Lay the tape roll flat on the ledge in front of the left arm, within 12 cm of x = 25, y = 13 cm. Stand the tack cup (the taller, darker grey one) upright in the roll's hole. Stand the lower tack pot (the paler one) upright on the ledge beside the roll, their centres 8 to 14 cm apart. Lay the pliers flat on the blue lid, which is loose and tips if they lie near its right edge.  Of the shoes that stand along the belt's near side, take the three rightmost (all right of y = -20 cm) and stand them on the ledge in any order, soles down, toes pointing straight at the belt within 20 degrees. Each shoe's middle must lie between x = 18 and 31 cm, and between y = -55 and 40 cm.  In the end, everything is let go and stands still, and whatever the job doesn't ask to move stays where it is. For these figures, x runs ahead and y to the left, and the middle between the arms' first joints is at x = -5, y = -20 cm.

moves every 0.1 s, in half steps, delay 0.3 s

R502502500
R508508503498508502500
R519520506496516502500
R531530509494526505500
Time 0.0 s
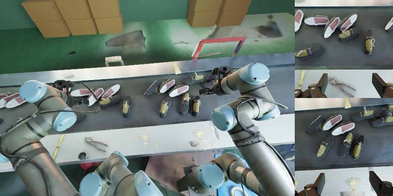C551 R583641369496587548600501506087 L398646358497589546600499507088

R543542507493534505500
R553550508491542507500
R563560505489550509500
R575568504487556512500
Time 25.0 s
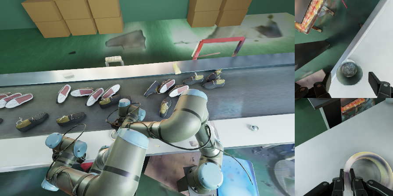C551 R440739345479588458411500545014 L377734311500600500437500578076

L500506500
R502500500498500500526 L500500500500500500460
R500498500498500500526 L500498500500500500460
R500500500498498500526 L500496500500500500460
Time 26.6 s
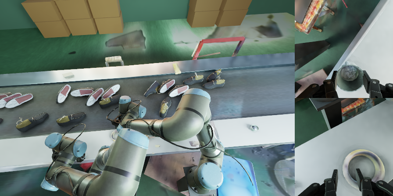C551 R442734348479588457411501545040 L377732311501600500437500578052

R503480508500500500523 L498480500
R500488504500500500511 L500490500
hold
hold
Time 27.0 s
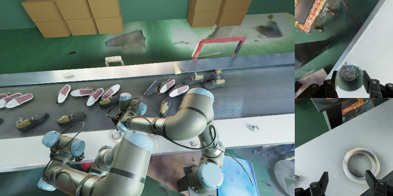C551 R443730350479588457410500544076 L377728311501600500437500578052

hold
hold
R512496499502504498500
R542494493509512489500
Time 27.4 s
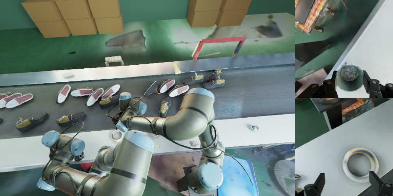C551 R443729351479588457410500544087 L377727311500600500437500578052

R585494486516524478500
R623492482525534469500
R653492483530542466500
R667494485537546468500
R670498491537546472500
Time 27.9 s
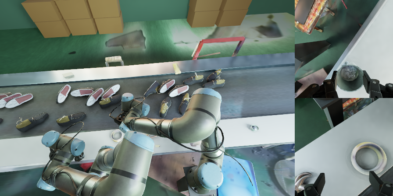C551 R453728349483592464415505553087 L377727311500600500437500578052

R655502497536542478500
R625504500528536485500
R581504501519524492500
R536502500508510497500
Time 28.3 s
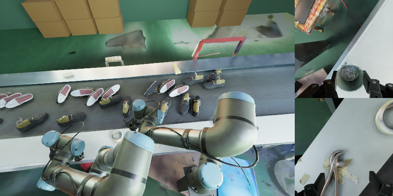C551 R482727347495599489434506575087 L377727311500600500437500578052

R510500499
hold
hold
hold
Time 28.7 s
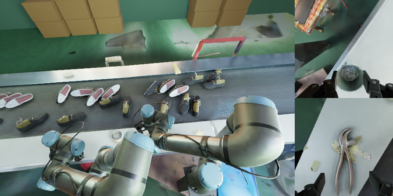C551 R496727347500600500445500584087 L377727311500600500437500578052

hold
L501500506500502500490
L508498517500510500490
L520496538500522502490
L535496556500532502490
L549496573500542500490
L562496582500548500490
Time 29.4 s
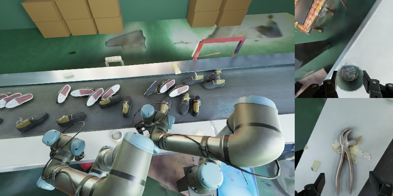C551 R496727347500600500445500584087 L378726313500600500440500580052

L579496590500556500490
L595496592500560500490
L611498588498562500490
L620500581500560500490
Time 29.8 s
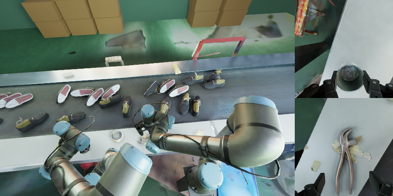C551 R496727347500600500445500584087 L387726326500600500463500593052

L627504570500558500490
L625504558500554500490
L620506545500548500490
L602506531500540500490
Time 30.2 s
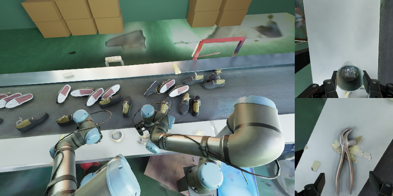C551 R496727347500600500445500584087 L407725341500600500500500600052

L581506519500530500490
L551502510500520500490
L523502505500508500490
L504500502
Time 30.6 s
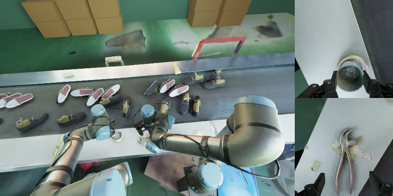C551 R496727347500600500445500584087 L427726349500600500529500596052

hold
hold
hold
R498512498500500500476 L500508500
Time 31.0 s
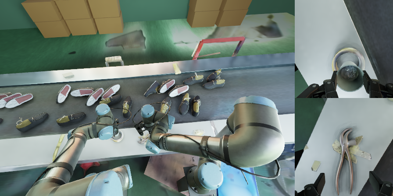C551 R496727347500600500445500584087 L432726350500600500535500594052

R494522497500500500476 L500514500
R491530495500500500477 L500520500
R491528495500500500492 L502520498
R491528495 L502522498
R491528495 L502522498
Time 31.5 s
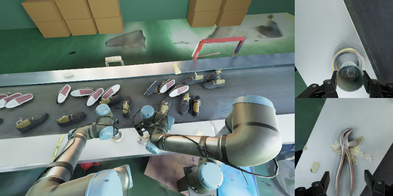C551 R495730347500600500445500583068 L432727350500600500535500594052

R491530495 L502522498
R491530495 L502520498
R494530497 L502520498
R494530497 L500520498
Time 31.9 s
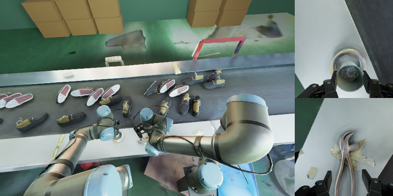C551 R494735346500600500445500583064 L432731350500600500534500594052

R498528498 L500518498
R498528500 L502516498
R500522500 L502512498
R500520500 L502510498
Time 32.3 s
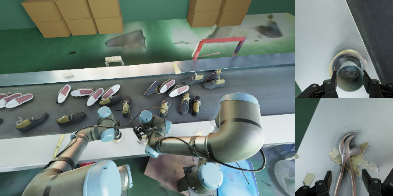C551 R493740345500600500445500583064 L432734350500600500534500594052

R500510500 L500506498
R498506502 L500504498
R498500502500502500460 L502504498500500500518
R498500502500502500460 L502504498500500500518
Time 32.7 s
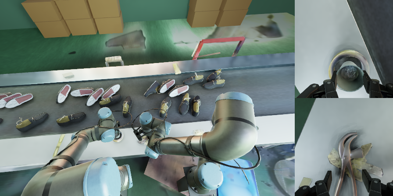C551 R493743345500600500445500583064 L432735350500600500535500594052

R498498500500502500460 L502502498500500500518
R498496500500500500460 L500500500498500500515
R500496500500500500464 L500492500498500500520
R498496502500500500464 L500484500500500500518
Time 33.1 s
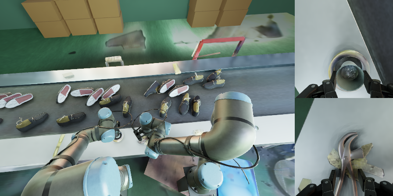C551 R493744345500600500445500584048 L432736350500600501534499594055

R498498502502500500464 L500484500502500500518
R498488502 L500482500502500500506
R500480500 L500480502
R500472500 L500474502
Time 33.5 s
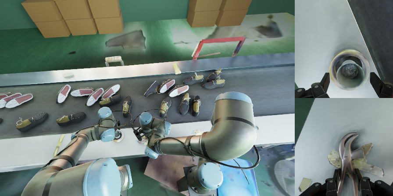C551 R493744345500600500445500584035 L432735350500600500534500594085

R498472500 L498476502
R498472500 L500476500
R498472500 L500474502
R498472500 L500474502
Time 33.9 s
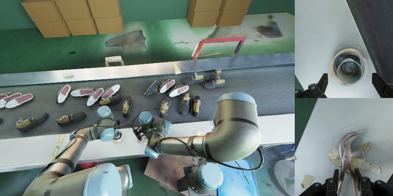C551 R493741345501600500445500584035 L432732350500600500534500594088

R498472500 L500474502
R498482500 L500484500
R498490502 L500492502
L500498500
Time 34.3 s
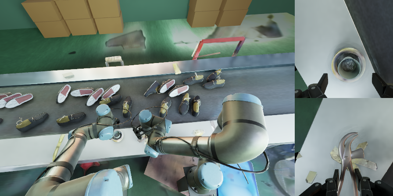C551 R493736345501600500445500584035 L432727350500600500534500594088

hold
R502498504
R518498514500504500490
R540498530500510500490
R565498545500516500490
R589496554500522500490
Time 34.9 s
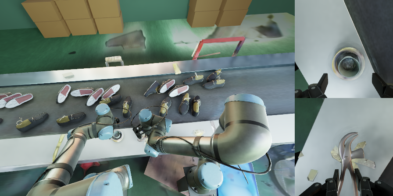C551 R493734345501600500445500584035 L432725350500600500534500594088

R609496560500526500490
R632496564500532500490
R652498559500534500490
R671498553500538500490
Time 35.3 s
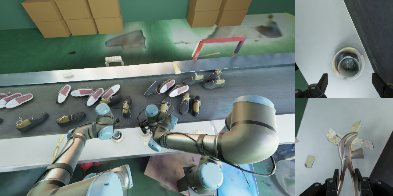C551 R505734353500600500454500589035 L432725350500600500534500594088

R686498541500542500490
R698498528500544500490
R704498509500546500490
R710500486500548500490
